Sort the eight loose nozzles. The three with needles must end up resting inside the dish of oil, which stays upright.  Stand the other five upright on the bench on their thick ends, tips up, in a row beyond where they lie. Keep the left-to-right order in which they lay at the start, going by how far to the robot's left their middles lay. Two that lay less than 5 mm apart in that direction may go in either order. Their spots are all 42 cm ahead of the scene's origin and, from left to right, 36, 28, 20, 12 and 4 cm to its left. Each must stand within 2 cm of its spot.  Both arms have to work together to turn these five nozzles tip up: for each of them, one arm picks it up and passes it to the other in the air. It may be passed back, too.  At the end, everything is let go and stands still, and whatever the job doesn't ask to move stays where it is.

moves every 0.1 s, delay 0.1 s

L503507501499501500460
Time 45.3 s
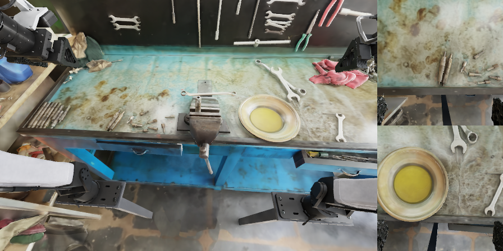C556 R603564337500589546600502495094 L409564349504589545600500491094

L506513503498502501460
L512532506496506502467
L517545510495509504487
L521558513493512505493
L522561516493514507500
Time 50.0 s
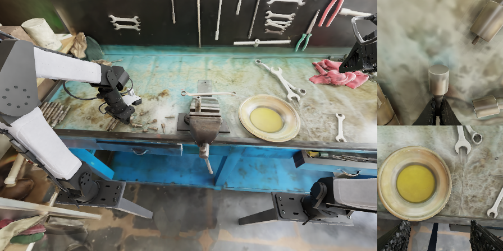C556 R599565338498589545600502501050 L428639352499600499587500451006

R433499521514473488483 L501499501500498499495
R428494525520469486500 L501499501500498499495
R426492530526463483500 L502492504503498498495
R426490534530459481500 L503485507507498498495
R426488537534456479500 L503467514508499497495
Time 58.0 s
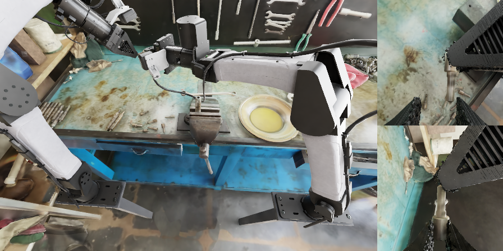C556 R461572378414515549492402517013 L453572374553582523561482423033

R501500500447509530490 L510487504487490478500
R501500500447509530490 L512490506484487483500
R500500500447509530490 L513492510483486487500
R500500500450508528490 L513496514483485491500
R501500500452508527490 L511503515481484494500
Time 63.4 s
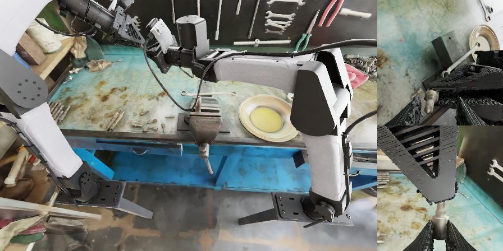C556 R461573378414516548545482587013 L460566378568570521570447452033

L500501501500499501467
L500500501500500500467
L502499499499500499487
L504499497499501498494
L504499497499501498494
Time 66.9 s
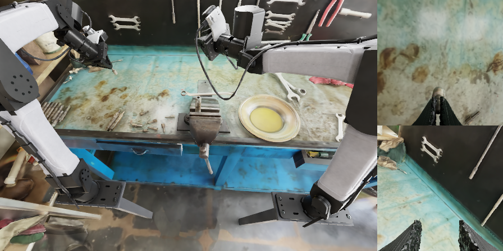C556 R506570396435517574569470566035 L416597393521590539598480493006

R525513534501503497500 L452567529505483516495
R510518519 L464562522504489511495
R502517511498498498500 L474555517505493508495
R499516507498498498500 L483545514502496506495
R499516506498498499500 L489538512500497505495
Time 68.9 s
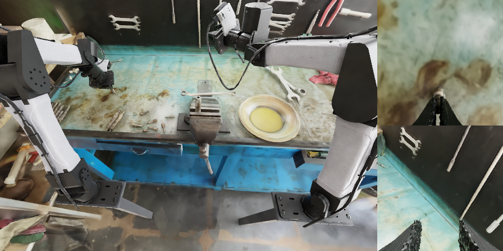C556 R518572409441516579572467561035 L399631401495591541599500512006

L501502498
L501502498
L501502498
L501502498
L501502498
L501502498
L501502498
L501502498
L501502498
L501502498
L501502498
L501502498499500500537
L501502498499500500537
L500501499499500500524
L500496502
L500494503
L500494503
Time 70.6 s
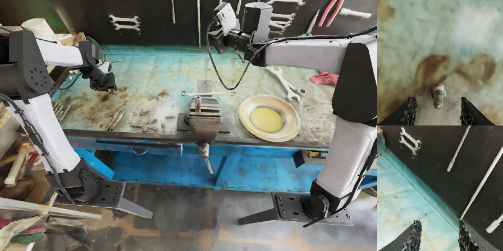C556 R518572409441516579572467561035 L399633399495592539599500513041

L499487500
L500481497
L504467490
L508453485503501500500
L518445472502517504500
L530447461501533508500
L543464448496549511500
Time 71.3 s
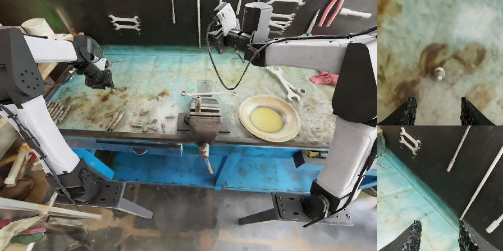C556 R518572409441516579572467561035 L401624394496592539600501508041

L551479442492558513500
L553490441491563514500
L553493441491565514500
L552496441492566513500
L551498442493566513500
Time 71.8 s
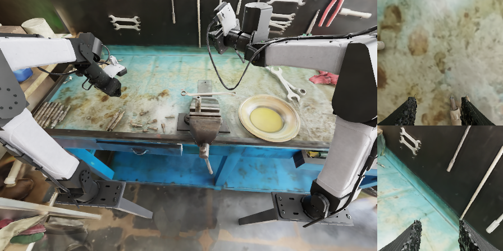C556 R518572409441516579572467561035 L419618375504595530581514443041

L549505443492566513500
L548510444492565513500
L542519450492560513500
L535526455493556512500
L521524469496539509500
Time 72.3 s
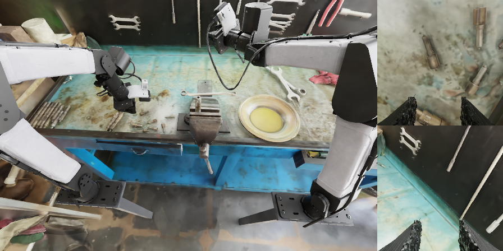C556 R518572409441516579572467561035 L439623358507598516521514403041

L510522482498525506500
L503515493500513503500
L501508499501507502500
L502503499501505501500
L502502499501504501500
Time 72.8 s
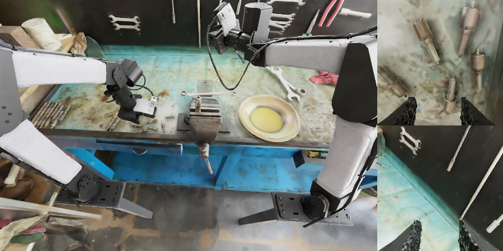C556 R518572409441516579572467561035 L444630350504599509490510401041

L501502498500504501500
L501502497500504501500
L501502497500503500500
L500502497
hold
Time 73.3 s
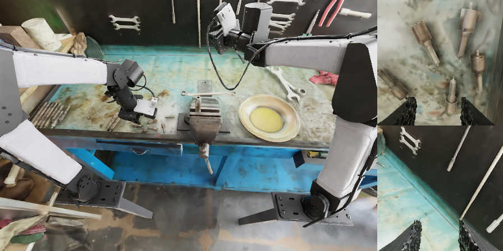C556 R518573409441516579572467561035 L445630350504599510487510401041

hold
hold
hold
hold
L500504499498500501482
L500509499496499502482
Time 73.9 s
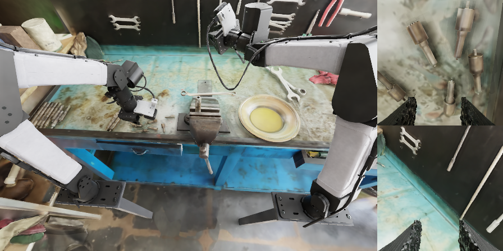C556 R518573409441516579572467561035 L445631349504599510486510402041

L499516497493499503490
L499521496491499504500
L500518496493498503500
L500513498495498502500
L501507500497498501500
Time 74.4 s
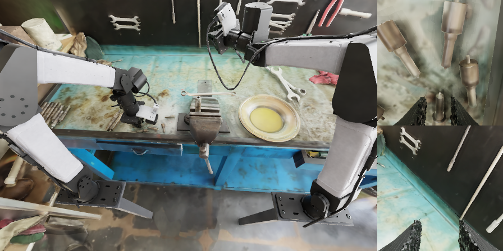C556 R518572409441516579572467561035 L444637347501600501485501401024

L501505501
L501503501
L501502502
L501502502
L501501502
L501501501
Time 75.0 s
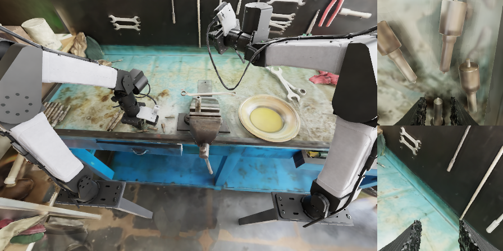C556 R518572409441516579572467561035 L444639347500600500485500401024

hold
L501500502
L501500502
hold
hold
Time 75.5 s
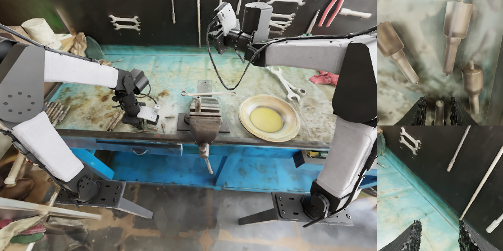C556 R518572409441516579572467561035 L444639347500600499487499401024

hold
hold
R500500501500500500492 L500500500500501500476
R500500500500500500492 L500499500500501500476
R500500501500500500495 L500499499500501500493
L500499498500501500495
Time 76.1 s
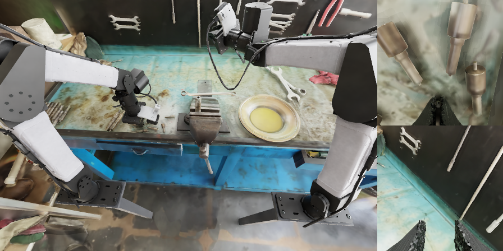C556 R518572409441516579572467561028 L444639348500600500487500401006

L500499498500500500495
L500499498500500500495
L501493501502500499495
L501486503505500498495
R494500497499499502500 L502467512506496496495
R488500494497499504500 L503448521508491494495
R470500484491497512500 L502428534506480490495
R455500476485496520500 L501417540504471487495
R436500465474493530500 L498416539500463484495
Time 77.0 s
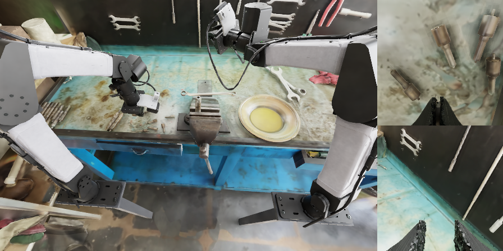C556 R517572409441516579573470561028 L446629354503600506492506401006

R427500460466492538500 L497422533495459482495
R429500462459493542500 L500431529491454480495
R432500465454493543500 L502437528488450477495
R431500467451493542500 L506440527488446475495
R427507467447492540500 L509440526489443473495
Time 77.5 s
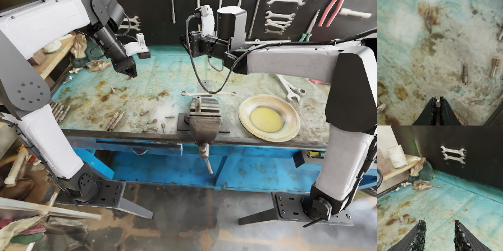C556 R490568392425514565566530569028 L445594378519596519548508413006

R427520468449491532500 L514446521490442472495
R429530469452491525500 L519452518490441472495
R445532477463494516500 L521464511490445473495
R459529484472496510500 L522472509492448475495
R476525493482498505500 L522483503494460480495
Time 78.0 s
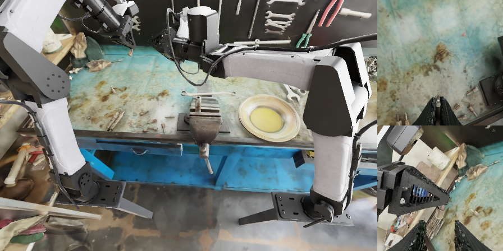C556 R466566379415511551539579547028 L449574388529590531591483463006

R485522500488499502500 L519484504498470485495
R488521502492500500500 L510485507502480490495
R488521502494499499500 L503484508505488493495
R489522502495499498500 L500484508507493495495
R488523502495499498500 L499484507507496497495
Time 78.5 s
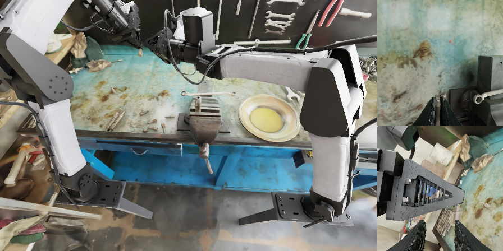C556 R464566378414512550535585540028 L455574387531590531595469493006

R490522501496499497500 L499483507508497497495
R493517499497499498500 L499481507509497497495
R496506498 L499482506508498498495
R499497499 L499485504507499498495
R500495500 L499491504504500499495
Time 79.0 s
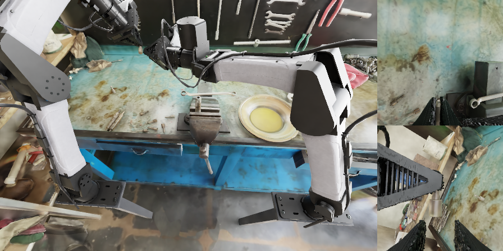C556 R462573378414517548537586536028 L455572388532588535594468495006

R500495500 L499498503
R500495500 L499502502
R500495500 L500503501
R500495500 L500503501
R500496500 L501503500
R500496500 L500503500
R500496500 L500503501
R500496500 L500503501
R500497500 L501503500
R500497500 L500503500
R500497500 L500502501
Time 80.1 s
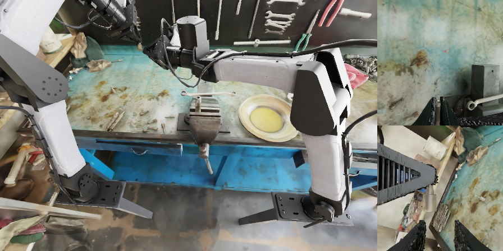C556 R461573378414516548536586536028 L456569389533586538594467494006

R500497500 L500502501
R500497500 L500503500
R500497500 L500502500
R500497500 L500502500
R500498500 L500502500
L500502500
L500502500
L500502500
L500502500
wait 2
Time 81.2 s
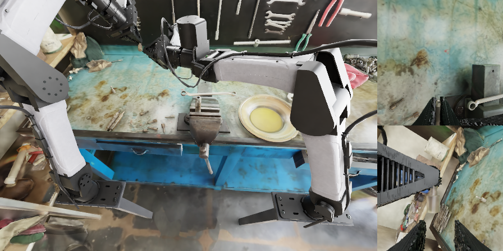C556 R461572378414515548536586537028 L456570389533586538594467494006

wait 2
L504501497
L509501494500502500495
L512502491500504500495
L516503488500506500495
L515500488501505500495
L512495491502504499495
L507490494504502499495
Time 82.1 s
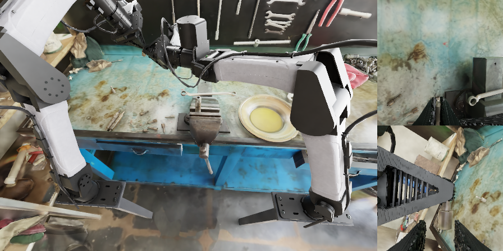C556 R461572378414515548536586537028 L459574387533588533594468491006

L504488496504501498495
L503488496504501498495
L503489496504501498495
L503489496504501499495
L503488496504501499495
L502488496504501499495
L501489496504501499495
